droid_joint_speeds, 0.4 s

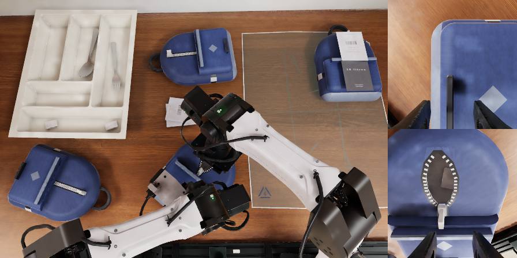R joints 45 112 94 -74 -10 82, 236 33 125, -16 10 -98, -60 -80 1, 31. L joints -63 83 52 -70 -22 -119, 141 115 99, 23 34 -91, 81 -59 -1, 36. Camera 59 55 896, 32 3 -95, 5 -100 -2

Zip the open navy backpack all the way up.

[0.05, 0.05, 0.07, -0.01, 0.00, 0.05, 0.66, 0.00, 0.03, -0.08, 0.11, 0.00, 0.00, 0.61]
